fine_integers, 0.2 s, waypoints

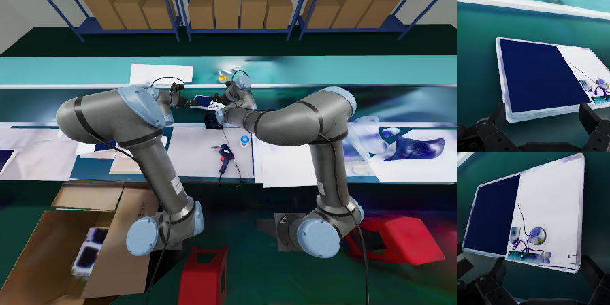R 751 82 56, 28 48 -83, -15 -83 -53, 88. L 773 253 52, 49 -50 -71, -31 -87 39, 88. Camera 67 0 771, 42 1 -91, 1 -100 -1
75108,8168,5627,-25636,2952,-3103,8760,77323,25271,5163,25189,-2576,8026,8760

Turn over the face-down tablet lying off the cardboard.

74585,8408,3432,-25636,2993,-2961,8760,76840,25216,2718,25203,-2529,7910,8760
